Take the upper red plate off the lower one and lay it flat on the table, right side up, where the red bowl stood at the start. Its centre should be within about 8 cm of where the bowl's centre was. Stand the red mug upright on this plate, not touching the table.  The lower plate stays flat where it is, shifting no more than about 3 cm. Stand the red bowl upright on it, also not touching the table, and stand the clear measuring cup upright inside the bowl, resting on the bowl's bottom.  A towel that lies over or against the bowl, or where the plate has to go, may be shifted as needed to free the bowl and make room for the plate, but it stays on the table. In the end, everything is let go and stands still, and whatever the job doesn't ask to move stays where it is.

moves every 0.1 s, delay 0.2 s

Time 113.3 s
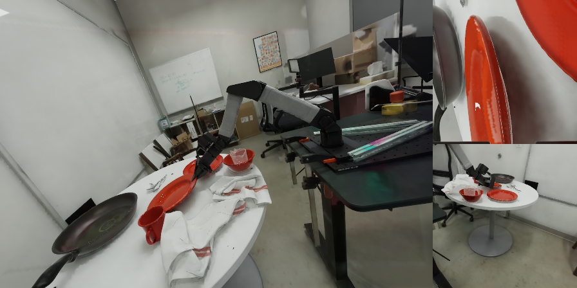C517 R440590403415549479548587509004

R501497498
R500495498
R500495498
R500496498
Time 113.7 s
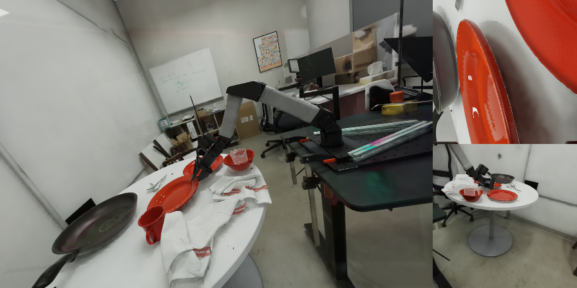C517 R441591404416550480549586509022

R503497499501499493500
R506499500503499485500
R506497503507498482500
R498487507512497486500
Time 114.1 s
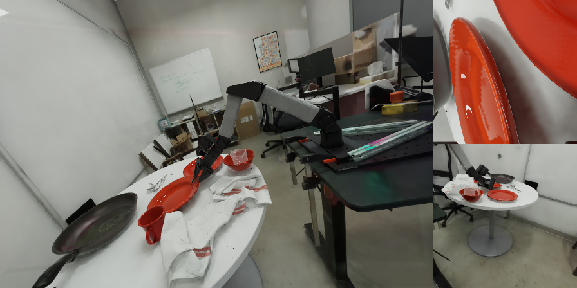C517 R443594403421557479557582507022

R495483508515494489500
R499486506517492489500
R503486506518489496500
R506487506518486501500
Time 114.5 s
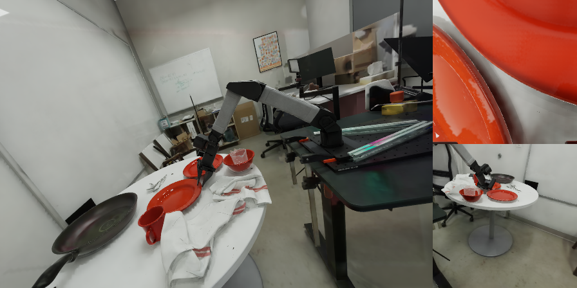C517 R448597404440577480577563513022

R512475506518483503500
R515460505518481505500
R513440505519480508500
R514429505518480510500
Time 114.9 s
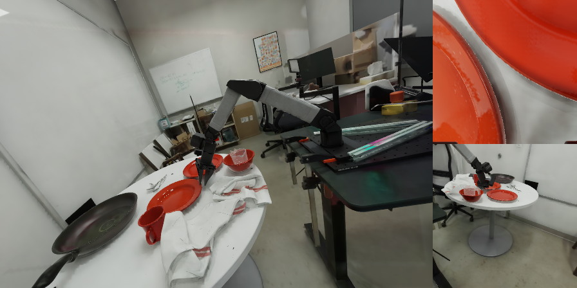C517 R451597404444581482575559530022

R518447505521487504500
R522470504523493498500
R528490504524499492522
R530500502525502489522
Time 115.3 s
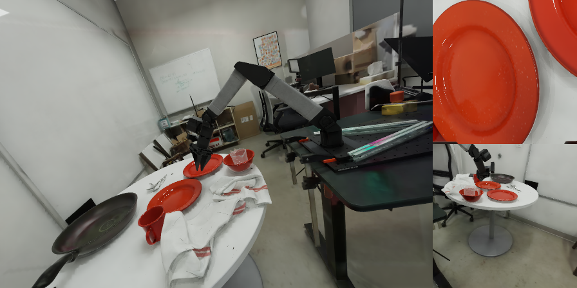C517 R453578406440579486564557551022

R530498504526504488511
R528492507527505489500
R526488510527505491500
R527487511528506491500
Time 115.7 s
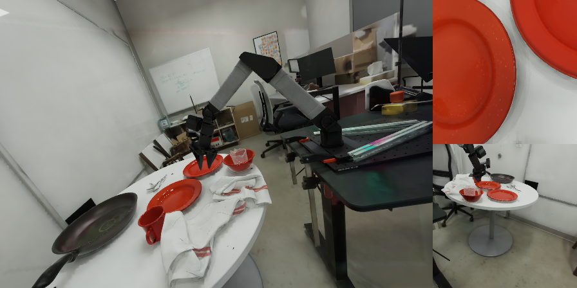C517 R461579405449586504570538561045

R529490511527506490500
R530491510527506490500
R531491510527506490500
R531490511527506490500
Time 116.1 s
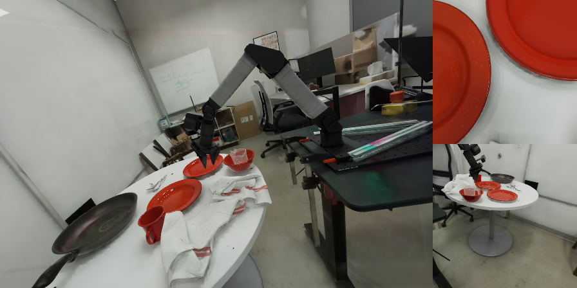C517 R467577406458587527575516564045

R530489511527507490500
R530488511527507491500
R529488510527507492500
R529489510526507492500
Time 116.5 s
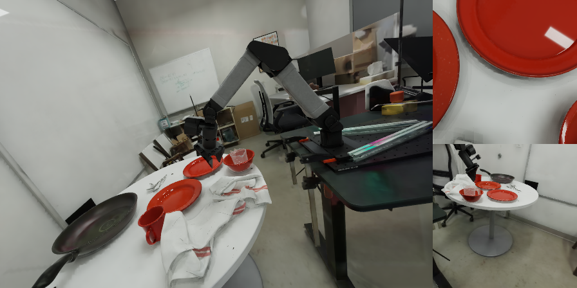C517 R474577407469581549577492563045

R522489509520506495500
R520492509515505496500
R520495507511504497500
R521498505509503496500
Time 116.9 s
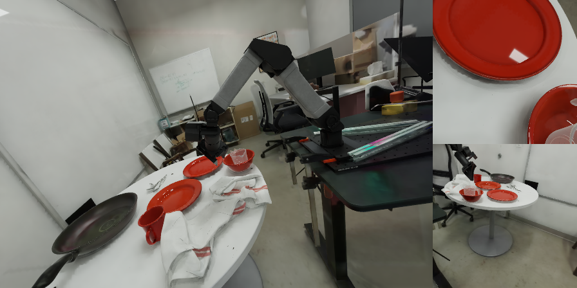C517 R480575408476571567579474556045

R519497502508502496500
R517495501507502497500
R517495501507501497500
R517496501506501498500
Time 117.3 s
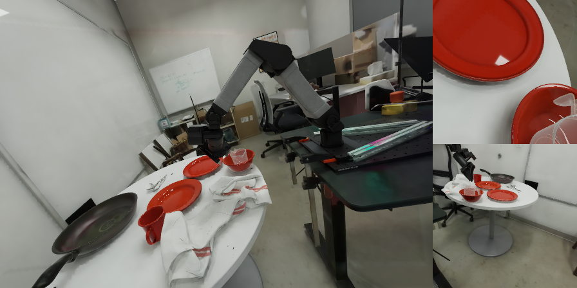C517 R483576410480566573579468551045

R514495501505501498500
R510493501504501500500
R507491500
R507492499
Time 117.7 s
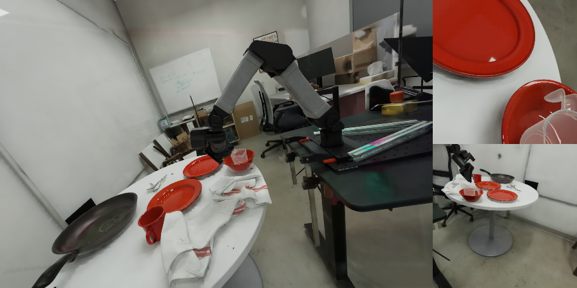C517 R486576410482563576579463549045

R507492499
R506492499
R505493499
R502494500
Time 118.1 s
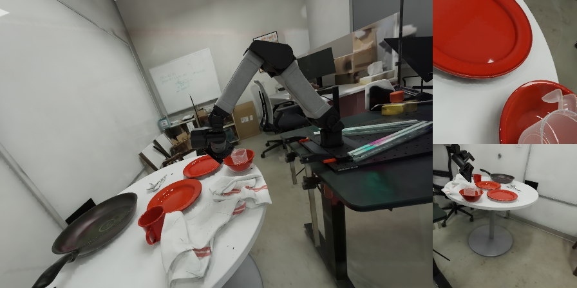C517 R487576410483562576579463548045

R502497500
hold
hold
hold
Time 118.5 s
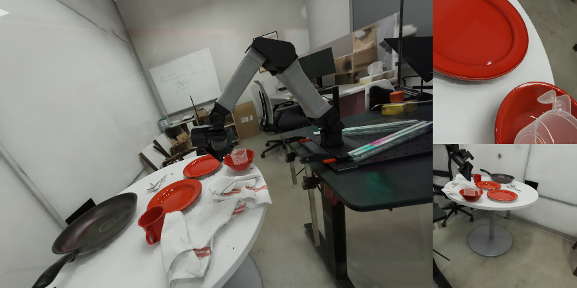C517 R488574410482561577580463548045

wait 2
R495508510
R491515521
R488525529
R494533535499500494500
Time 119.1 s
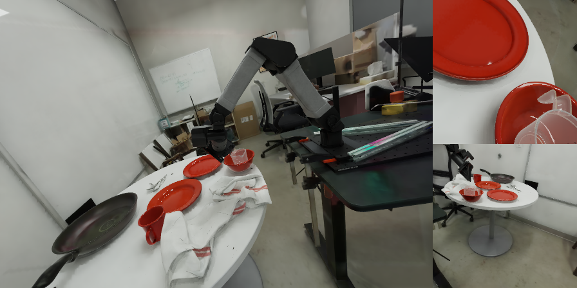C517 R486574411480561577580465548045

R501538529499500490500
R506542519498498489500
R504539513498498492500
R505536511497498493500
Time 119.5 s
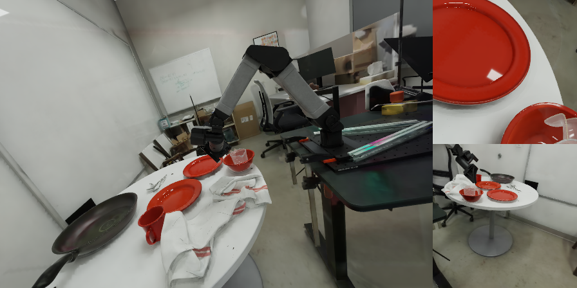C517 R483578420480559578582467546045

R507535511497498493500
R507531509497499493500
R508529507498499493500
R507528506498499494500
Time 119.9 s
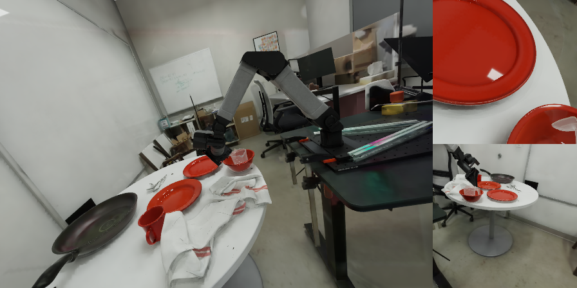C517 R483583422480559578582466547045

R507529506498499495500
R508529507498499494500
R508530507498499494500
R508528507497500494500
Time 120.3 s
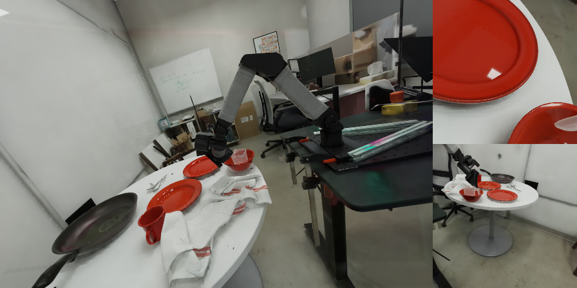C517 R483586423480559578581466547045

R507525505497500494500
R506522505497500494500
R506521504498499495500
R505520504498499495500
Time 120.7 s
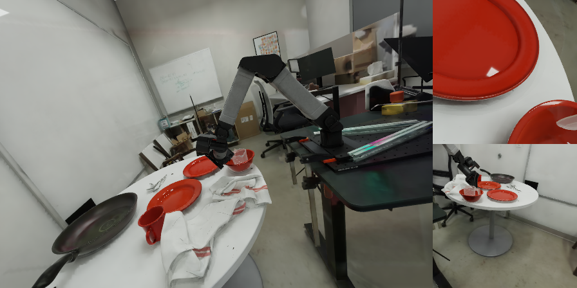C517 R484588423480559578581466547045

R506520504498500495500
R505517504498500495500
R502510502499500497500
R499502501
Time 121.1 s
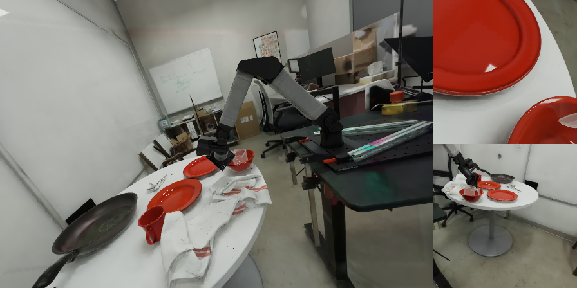C517 R485592424482561577580463547045

R497498500
R497497500
R497498500
R497498500
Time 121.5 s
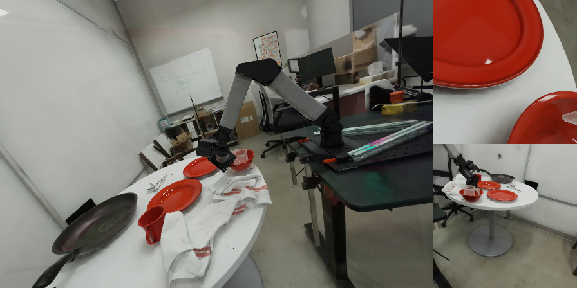C517 R486594424483562577579462548045

R497498500
R497498500
R497498500
R497498500
R497498500
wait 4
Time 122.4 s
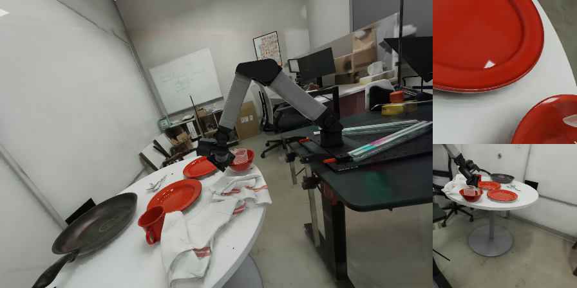C517 R485593424483562577579463548045

R501500500500500500460
R501500500500500500460
R501500500500500500471
R501500500500500500492
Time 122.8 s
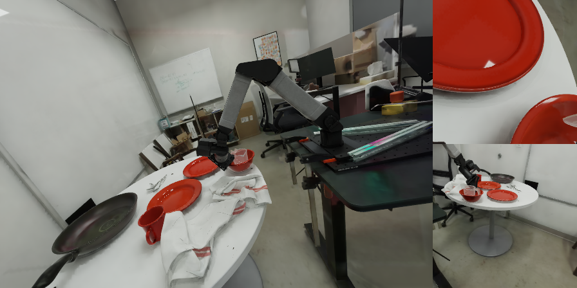C517 R485593424483562577579463548018

R501500500499500500495
R501500500499500500495
R501500500499500500495
R500490500
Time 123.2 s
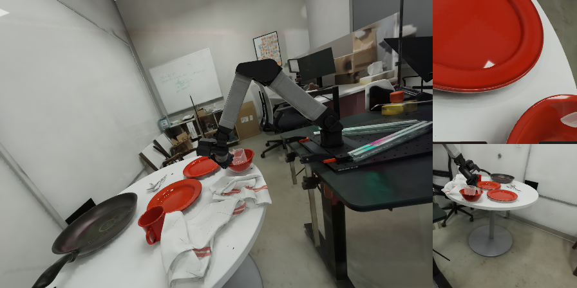C517 R485593424483561577579462548005

R500479500
R496464501500496501495
R488448504500492505495
R474433510501487506495
R467426517503483505495
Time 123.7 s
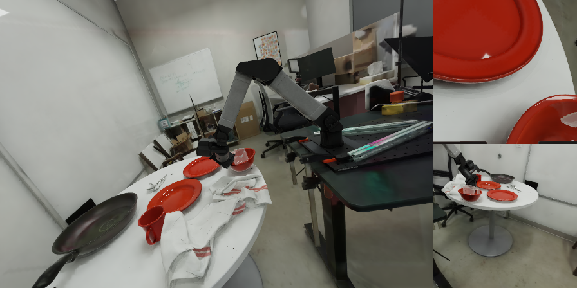C517 R487592423484564575577460550005

R473444516503486503495
R484461511503491502495
R492473506503495502495
R493477504503497503495
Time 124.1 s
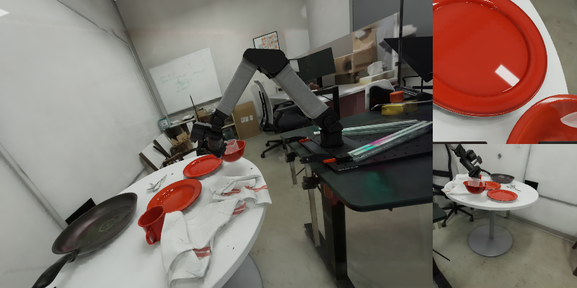C517 R479579426473565571571463560005

R494476505503499504495
R494476505503499504495
R494477505503500505495
R494480505503500505495
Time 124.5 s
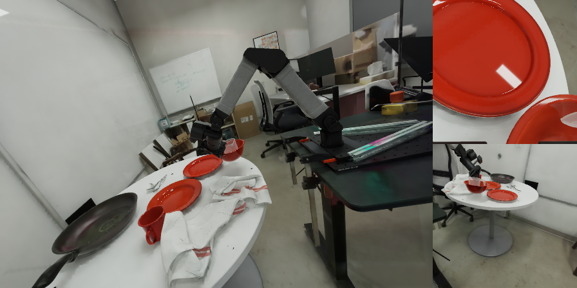C517 R479578426472565570568461563005

R496487504502501503495
R500495503
R502500502
R503502501
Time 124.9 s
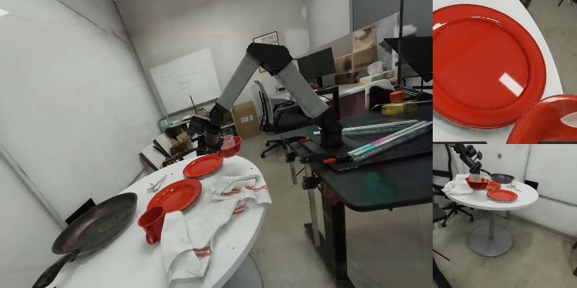C517 R476573427468563571569464563005

R503503501
R502503500
R502503500
R501503500
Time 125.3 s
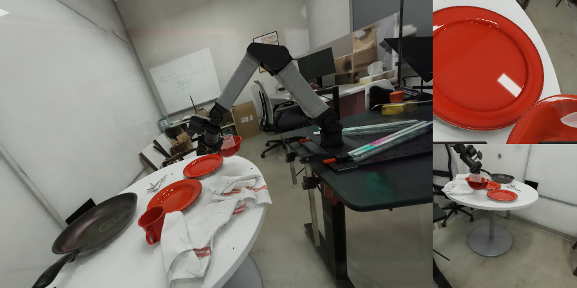C517 R477572427469562572570463562005

R501503500
R501503499
R501503500
R500502500
R487504506500493500495
R473504512500485500495
R462507517500478499495
R459514516499474494495
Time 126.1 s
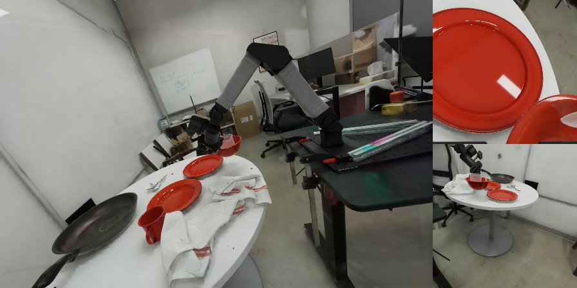C517 R475571429467561572570464562005

R470519508498477492495
R468521505498476493495
R462518506499474495495
R465515505499477497495
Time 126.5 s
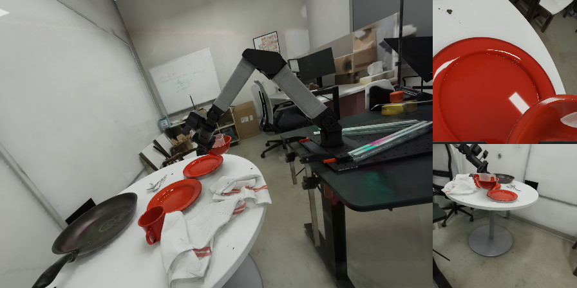C517 R465570436455560566558464573005

R464515507499476496495
R461516508499474496495
R465516505499477497495
R468525503499476497495
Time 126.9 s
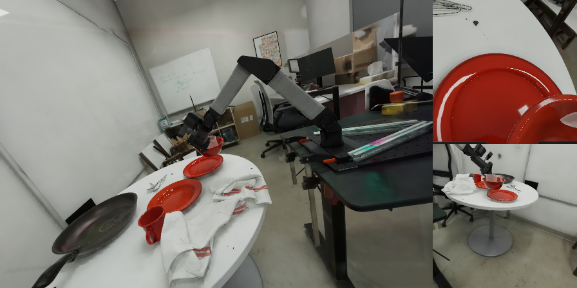C517 R454572440444561556543464582005

R468531502499475497495
R471531500499477498495
R479534497498482498495
R484532495499487499495
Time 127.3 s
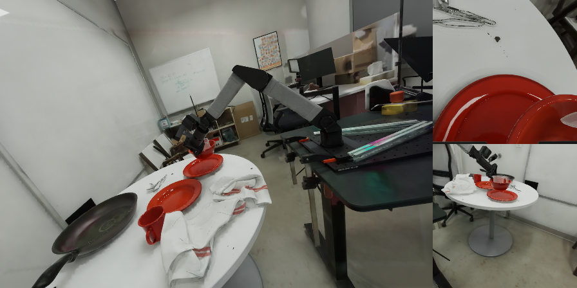C517 R446575444436562545527464589005

R484529494499490500495
R487527493499491500495
R489523494499493500495
R491520495499494500495
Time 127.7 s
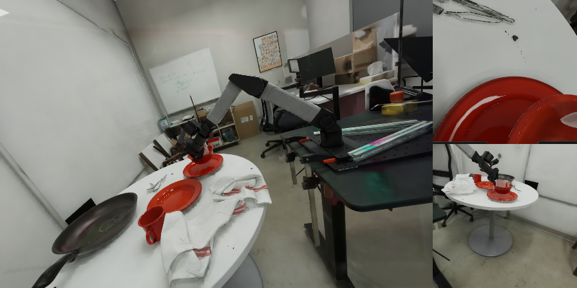C517 R442583444433563539519464591005

R491519496499495500495
R492519496499495501495
R492520496499495501495
R494522495499495500495
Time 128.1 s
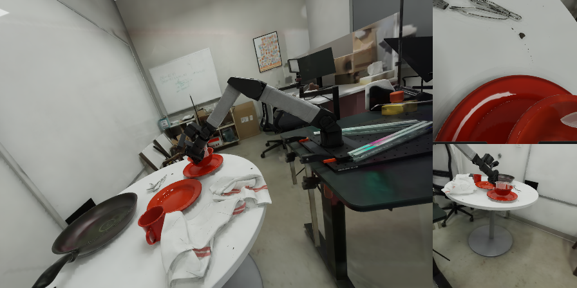C517 R441586444432563537517464592005

R496523495499495499495
R496522495499495499495
R496518495499496499495
R497516495499496499495
